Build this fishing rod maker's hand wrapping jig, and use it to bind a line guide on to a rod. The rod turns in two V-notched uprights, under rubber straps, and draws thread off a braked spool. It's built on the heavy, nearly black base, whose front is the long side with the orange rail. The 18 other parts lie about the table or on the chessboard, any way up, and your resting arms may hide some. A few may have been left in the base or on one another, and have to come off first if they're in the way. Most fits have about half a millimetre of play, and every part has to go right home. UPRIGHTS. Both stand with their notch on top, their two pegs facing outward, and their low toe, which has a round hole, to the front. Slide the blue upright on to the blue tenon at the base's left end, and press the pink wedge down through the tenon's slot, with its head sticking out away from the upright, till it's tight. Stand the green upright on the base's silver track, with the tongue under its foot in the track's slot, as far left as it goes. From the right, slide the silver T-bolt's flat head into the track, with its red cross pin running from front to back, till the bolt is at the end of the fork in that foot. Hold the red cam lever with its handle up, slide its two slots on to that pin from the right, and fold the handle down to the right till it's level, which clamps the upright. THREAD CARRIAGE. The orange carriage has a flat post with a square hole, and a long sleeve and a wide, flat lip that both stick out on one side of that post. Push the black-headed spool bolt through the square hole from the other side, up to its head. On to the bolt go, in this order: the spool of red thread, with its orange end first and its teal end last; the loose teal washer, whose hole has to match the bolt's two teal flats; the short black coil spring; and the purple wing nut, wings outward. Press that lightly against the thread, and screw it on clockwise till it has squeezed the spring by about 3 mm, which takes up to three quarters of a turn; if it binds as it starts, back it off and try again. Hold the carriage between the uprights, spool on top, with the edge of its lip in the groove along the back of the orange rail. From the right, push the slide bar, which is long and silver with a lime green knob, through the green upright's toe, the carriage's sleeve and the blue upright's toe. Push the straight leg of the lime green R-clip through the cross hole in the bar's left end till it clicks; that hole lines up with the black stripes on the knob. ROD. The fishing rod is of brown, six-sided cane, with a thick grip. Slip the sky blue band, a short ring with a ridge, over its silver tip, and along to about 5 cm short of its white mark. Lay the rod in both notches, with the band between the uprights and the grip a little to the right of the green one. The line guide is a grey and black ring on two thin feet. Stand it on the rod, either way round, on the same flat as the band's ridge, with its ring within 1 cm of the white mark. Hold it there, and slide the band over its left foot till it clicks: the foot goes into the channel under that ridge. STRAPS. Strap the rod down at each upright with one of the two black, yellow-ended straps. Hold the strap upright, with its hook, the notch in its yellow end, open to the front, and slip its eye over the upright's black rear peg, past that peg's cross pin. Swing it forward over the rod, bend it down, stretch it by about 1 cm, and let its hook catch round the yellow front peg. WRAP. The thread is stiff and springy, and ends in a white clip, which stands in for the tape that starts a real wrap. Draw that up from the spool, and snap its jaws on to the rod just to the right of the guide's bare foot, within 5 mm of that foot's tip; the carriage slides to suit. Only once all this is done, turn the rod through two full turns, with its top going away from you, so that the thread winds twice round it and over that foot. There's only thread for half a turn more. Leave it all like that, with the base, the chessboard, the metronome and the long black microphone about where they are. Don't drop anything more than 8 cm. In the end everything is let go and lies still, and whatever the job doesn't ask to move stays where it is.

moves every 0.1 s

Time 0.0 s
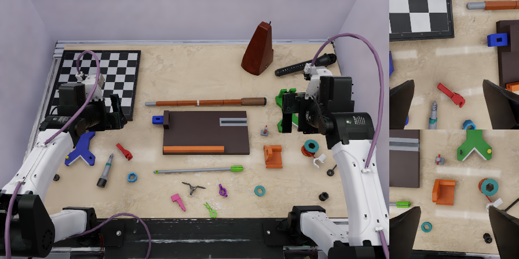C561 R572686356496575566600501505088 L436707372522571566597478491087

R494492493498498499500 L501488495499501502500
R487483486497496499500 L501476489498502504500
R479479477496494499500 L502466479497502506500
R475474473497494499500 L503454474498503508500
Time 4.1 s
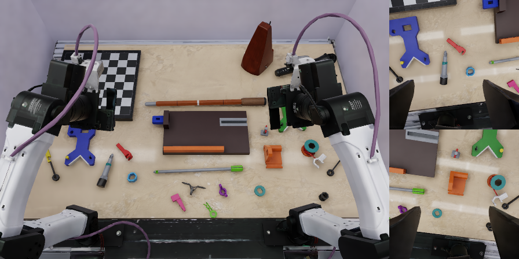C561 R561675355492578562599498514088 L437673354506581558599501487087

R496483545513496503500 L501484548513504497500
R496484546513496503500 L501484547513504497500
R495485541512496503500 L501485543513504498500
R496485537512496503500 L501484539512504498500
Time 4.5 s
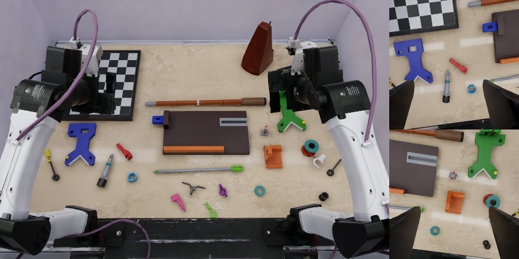C561 R562672366491573568599499514088 L437671365508577564599501487087

R495485532511496502500 L500485535511504498500
R495487525509496502500 L501487527509504498500
R495487521508496502500 L500488523509504498500
R495489519507497502500 L500489520508504499500
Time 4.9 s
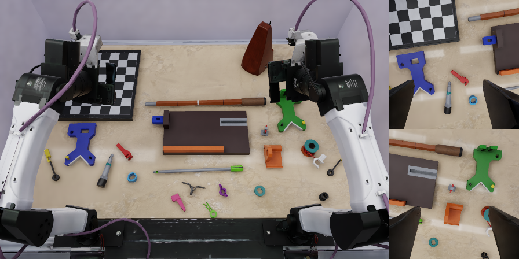C561 R562671373490569571599499515088 L437670372509574567599501486087

R496490517507497502500 L500489520508503499500
R496491517506497502500 L500489520507503499500
R496491516506497502500 L500490519507503499500
R496490516506497501500 L499490518507503499500
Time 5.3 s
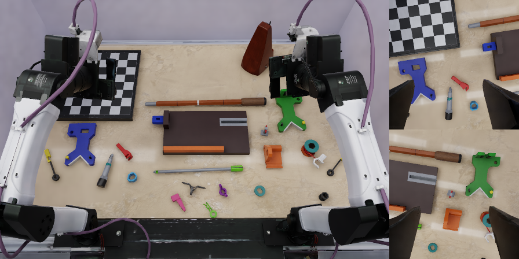C561 R562670376489568573599499515088 L437669375510572569599501486087

R495491515506497501500 L499490516507503499500
R495492512506498501500 L499491514506503499500
R496493509505498501500 L500491512505503499500
R496493507504498501500 L500492510505502499500
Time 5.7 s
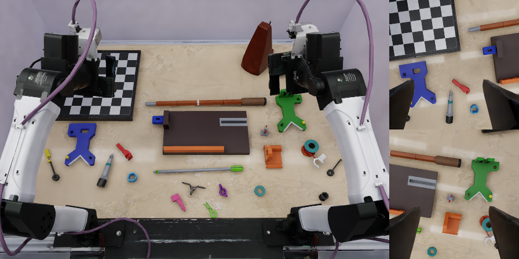C561 R562669378489567574599499516088 L437668377510571570599501485087

R496494506504498501500 L500492508505502499500
R496494505504498501500 L500493507505502499500
R496494505504498501500 L500493507505502499500
R496495504503498501500 L500494506504502499500
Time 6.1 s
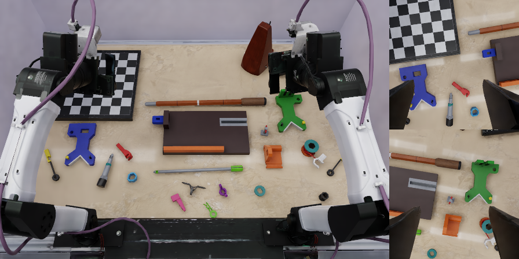C561 R562668379489565575599499516088 L437667378511569571599500485087

R497497503502498501500 L500496504503502500500
R498498501 L500498501
hold
hold
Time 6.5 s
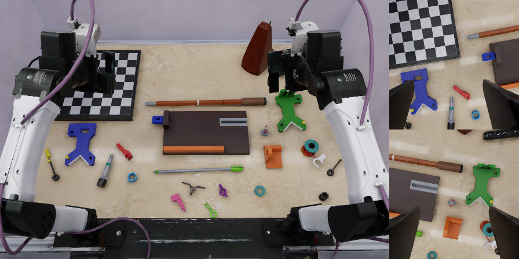C561 R561668380487564576598499518088 L437666379512567573599501483087

L499501498
L499501498
L499501498
L499501498
L499501498
L500501498
L500502498
L500503499
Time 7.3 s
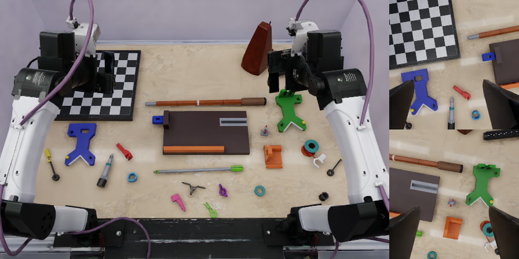C561 R561668380487564576598499518088 L437666379512567573599501483087

L500503499
L500503499
L494514496497499500480
L488525492495498500480
L482535490494497500486
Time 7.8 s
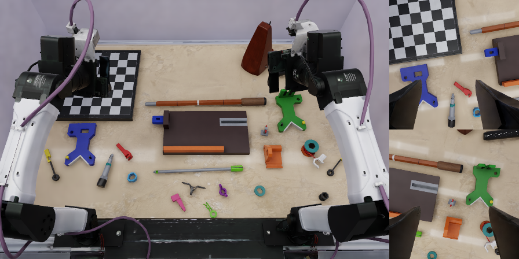C561 R561668380487564576598499518088 L434671377510570570599500485068

L480536490495497500500
L482533493496498500500
L483532493497499500500
L482532494497499500500
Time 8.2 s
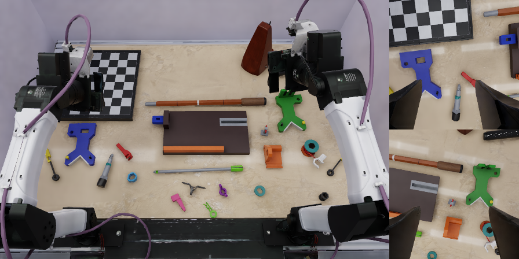C561 R561668380487564576598499518088 L428682373507575565599500490067

L481533493497499500500
L481533492497499500500
L481533492497499500500
L481533492497500500500
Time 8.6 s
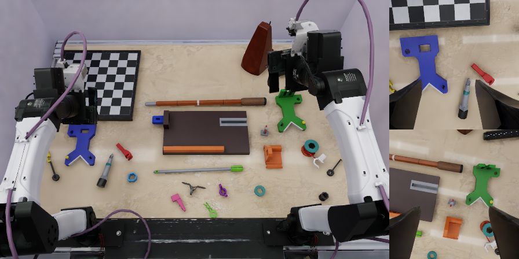C561 R561668380487564576598499518088 L420696368504580560600499494067

L480533492497500500500
L480533492497500500500
L480533491497500500500
L482533493497500500500
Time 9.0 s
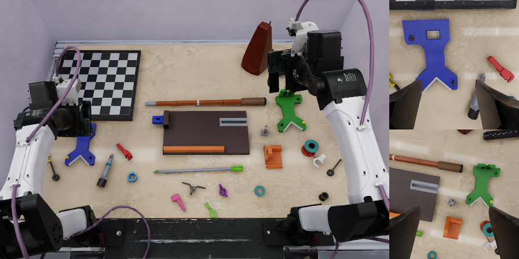C561 R561668380487564576598499518088 L413708363502584555600499498067

L484530495498501500500
L487527498498501500500
L490524499
L493519501498501500500
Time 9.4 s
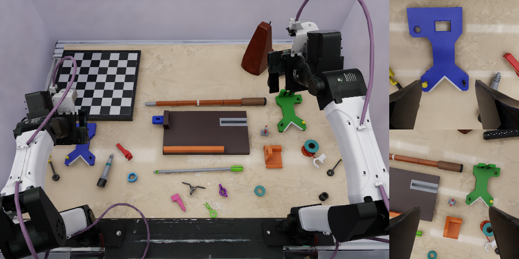C561 R561668379487564576598499518088 L408715361500585553600500500067

L495518502
L497516503497501499500
L497516502497501499500
L498516501497500499500
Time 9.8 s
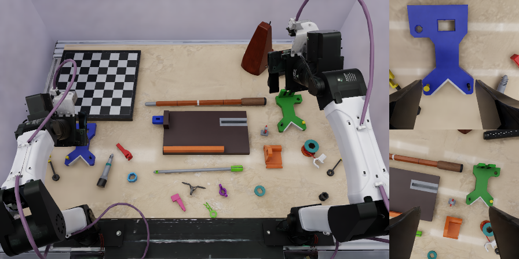C561 R561668379487564576598499518088 L407719361500586552600500500067

L498515501497500499500
L498515501497500499500
L497515501497500499500
L498513500497500499500
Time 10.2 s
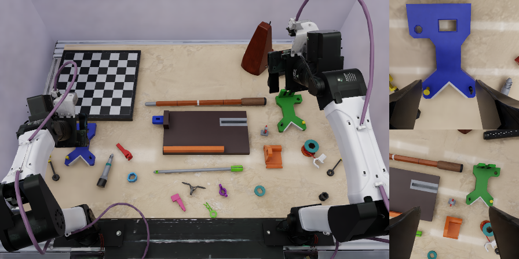C561 R561668379487564576598499518088 L406721361500586551600500501067

L499510499
L500507500
L500507500
L500507499
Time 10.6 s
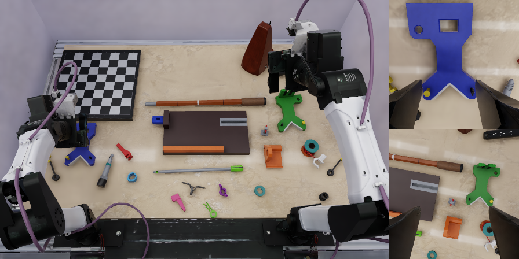C561 R561668379487564576598499518088 L406722361500587550600500501067

L500506499
L501503499
hold
hold
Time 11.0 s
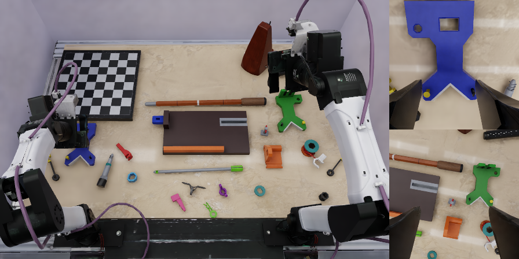C561 R561668379487564576598499518088 L406724361500587549600499501067

hold
L502510503
L503518506
L503518506
L503517508502500500500
